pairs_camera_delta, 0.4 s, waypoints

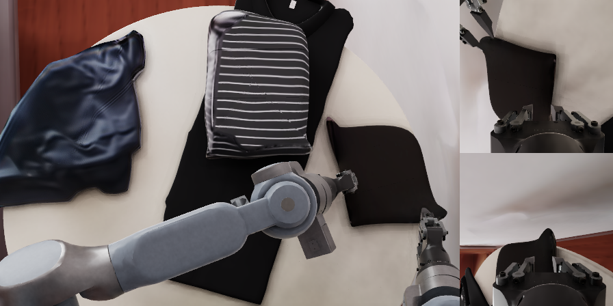R 353 119 1066, 16 -43 89, 5 90 43, 28. L 217 52 1093, 48 -8 87, -81 33 48, 30. Camera 1074, 0 -36 -93

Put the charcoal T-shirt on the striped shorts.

R: position x=+3 y=-5 z=+20 rotation rx=-0.2 ry=-0.3 rz=+0.2 grip=-10 | L: position x=+6 y=-3 z=+21 rotation rx=+0.7 ry=-0.4 rz=-0.1 grip=-8
